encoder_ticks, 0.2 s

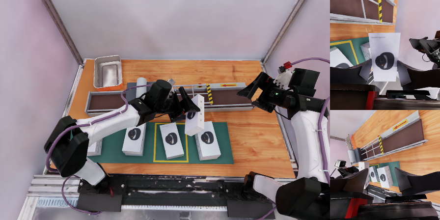R joints -13 68 66 -42 -31 20, 316 -279 242, 71 36 -61, -9 -81 -58, 86. L joints -43 90 60 -3 17 -66, 273 -59 184, 39 -77 -51, 2 -55 84, 79. Camera -111 20 855, 50 4 -86, 5 -100 -2
1897,2826,2798,1574,1696,2274,86,1557,3071,2733,2019,2242,1301,79

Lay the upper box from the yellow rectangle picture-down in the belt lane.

1870,2811,2726,1674,1558,2422,86,1600,3147,2696,2299,2434,1217,67
